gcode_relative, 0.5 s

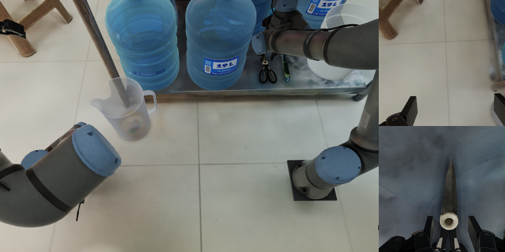R 583 -381 130, -1 0 -100, 5 -100 0, 44. L 372 549 516, 46 0 -89, 0 -100 0, 88. Camera -232 -17 1128, 42 1 -91, -1 -100 -1

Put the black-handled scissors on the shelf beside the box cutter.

T1 G91 G1 X-80.3 Y-23.3 Z84.2 A0.6 B-11.6 C-0.3 S43.2
